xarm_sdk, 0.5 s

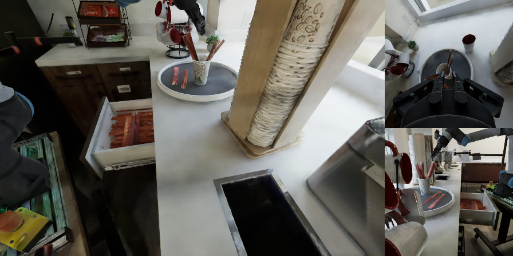R 701 -41 287, 65 15 -74, -16 -93 -33, 20. Camera 271 -527 403, 47 56 -68, 78 -63 2
arm.set_servo_cartesian([700.6, -41.1, 287.4, -156.0, -35.4, -24.1])
arm.set_gripper_position(197)

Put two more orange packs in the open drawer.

arm.set_servo_cartesian([719.6, -34.5, 261.0, -152.9, -39.2, -29.2])
arm.set_gripper_position(290)
